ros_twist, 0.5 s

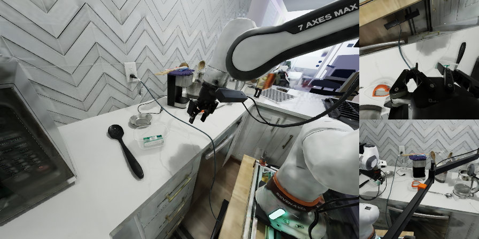R 386 35 140, 18 11 -98, 36 92 17, 66. Camera 212 434 409, 47 -71 -53, -81 -58 6

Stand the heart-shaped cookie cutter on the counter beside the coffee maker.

twist: {linear: {x: 0.033, y: -0.106, z: -0.006}, angular: {x: -0.02, y: 0.04, z: -0.11}}
gripper: {position: 0.057}
